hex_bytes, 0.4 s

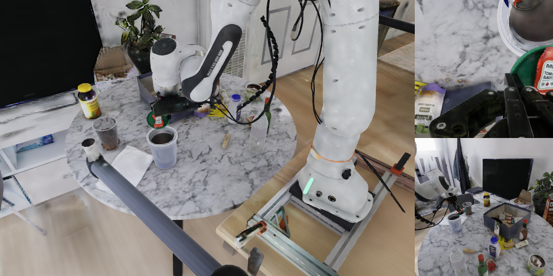R -147 649 886, -7 94 33, -97 1 -25, 2. Camera 827, 0 65 76, 100 0 0

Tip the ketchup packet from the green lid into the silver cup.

8457F476180A41B7F9FFD
